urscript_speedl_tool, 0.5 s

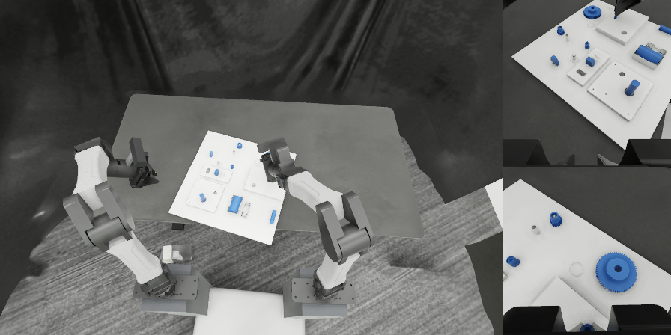R 78 917 487, -26 72 64, 93 0 37, 10. L -326 855 432, 71 65 28, 37 -1 -93, 26. Camera 961, 1 87 49, 100 -1 0

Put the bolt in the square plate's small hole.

speedl(in_tool([0.077, -0.124, -0.072, 0.10, -0.09, -0.11]), a=5) # right
rq_move(255) # right
speedl(in_tool([0.000, 0.000, 0.000, 0.00, 0.00, 0.00]), a=5) # left
rq_move(168) # left
